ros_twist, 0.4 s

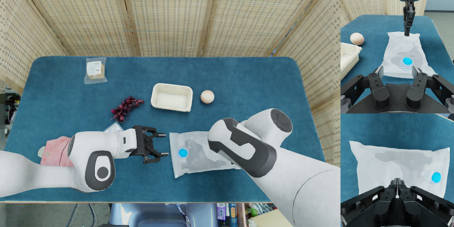R 420 -209 82, -3 27 -96, -21 94 27, 1. L 417 7 104, 18 -81 -57, -98 -21 -1, 62. Camera 247 -19 860, 37 1 -93, 5 -100 1

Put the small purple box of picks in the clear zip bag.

right_twist: {linear: {x: 0.000, y: 0.000, z: 0.000}, angular: {x: 0.00, y: 0.00, z: 0.00}}
right_gripper: {position: 0.000}
left_twist: {linear: {x: 0.075, y: 0.259, z: 0.021}, angular: {x: 0.96, y: 0.47, z: 0.61}}
left_gripper: {position: 0.074}
